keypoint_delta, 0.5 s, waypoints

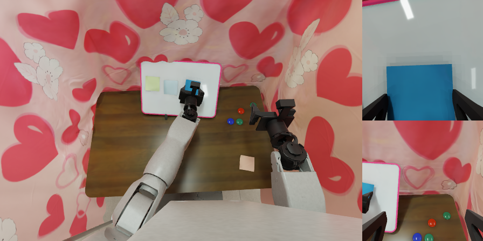R 306 583 287, -1 34 94, 100 -2 1, 89. L 55 804 494, 9 35 93, 98 12 -14, 73. Base. Head 0 69. Camera 958, 0 93 37, 100 0 0

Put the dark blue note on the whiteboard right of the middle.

R500500500 L492504517494499502505499499 B500500500
